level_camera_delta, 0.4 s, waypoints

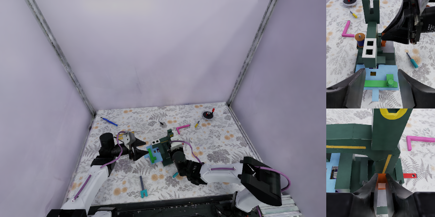R 41 746 416, -28 22 93, 94 -12 31, 12. L -107 671 371, 92 14 35, 36 0 -93, 50. Camera 879, -1 72 70, 100 2 0

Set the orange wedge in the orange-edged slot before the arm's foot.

R504505503494497513488 L500500500500500500501
